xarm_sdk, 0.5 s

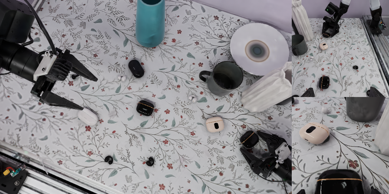R 367 -294 13, 42 80 -43, 88 -48 -2, 75. L 276 161 268, -1 -92 -38, -100 1 1, 65. Camera 185 -14 757, 25 10 -96, 37 -93 0
right.set_servo_cartesian([366.9, -294.1, 13.4, -177.2, -64.5, 59.0])
right.set_gripper_position(685)
left.set_servo_cartesian([276.1, 160.6, 268.1, 179.1, -67.7, -89.7])
left.set_gripper_position(596)

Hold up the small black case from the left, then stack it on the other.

right.set_servo_cartesian([358.0, -275.0, 81.9, -180.2, -65.0, 55.2])
right.set_gripper_position(643)
left.set_servo_cartesian([276.3, 160.6, 267.9, 179.1, -67.7, -89.7])
left.set_gripper_position(605)
